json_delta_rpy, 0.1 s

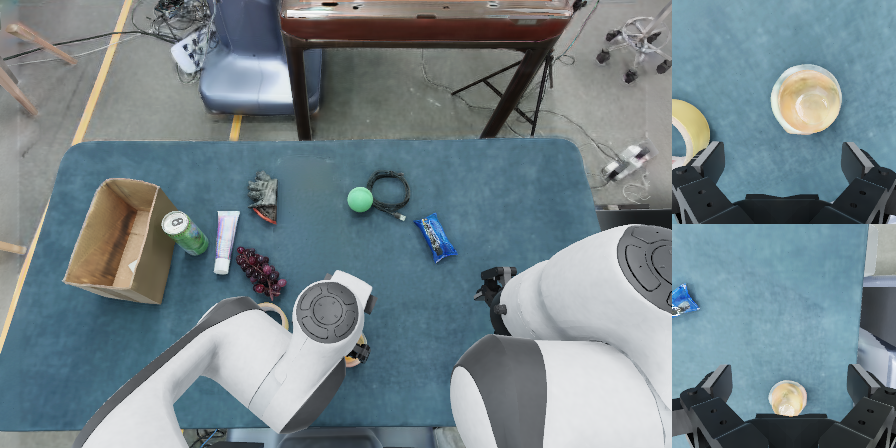R 329 -252 308, 1 0 -100, -100 -2 -1, 85. L 325 -22 132, 0 0 -100, -43 -90 0, 85. Camera 255 -29 870, 39 0 -92, 3 -100 1

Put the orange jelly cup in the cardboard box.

{"left": {"position": {"x": -0.1, "y": -8.9, "z": -7.4}, "rotation": {"roll": -0.1, "pitch": 0.1, "yaw": -0.2}}}
